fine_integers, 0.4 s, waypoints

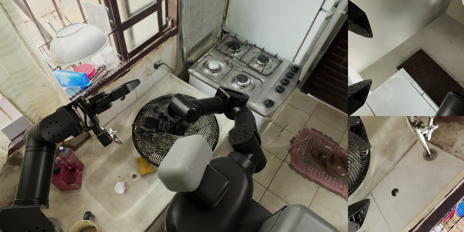R 510 -172 325, 87 2 -49, 34 -74 58, 92. L 379 -102 727, -37 -90 24, 60 -42 -68, 80. Camera -43 214 1265, 38 -43 -82, -75 -66 0
50976,-17167,32544,22696,8991,13470,9240,37887,-10236,72703,9810,14697,-22017,8003

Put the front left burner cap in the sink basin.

54216,-28324,29337,24022,6382,10450,9238,37866,-10243,72713,9818,14697,-22013,7972
